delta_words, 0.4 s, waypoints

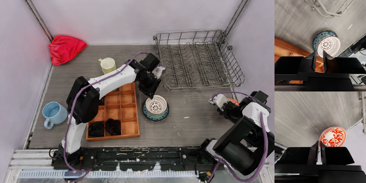R 441 794 307, -11 91 40, 58 -27 77, 4. L 57 762 412, 42 90 8, 70 -26 -67, 20. Camera 855, -1 87 50, 100 2 0

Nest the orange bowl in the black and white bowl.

R left 14 up 47 near 1 tipaway 0 close 4 L left 24 up 43 away 11 tipaway 0
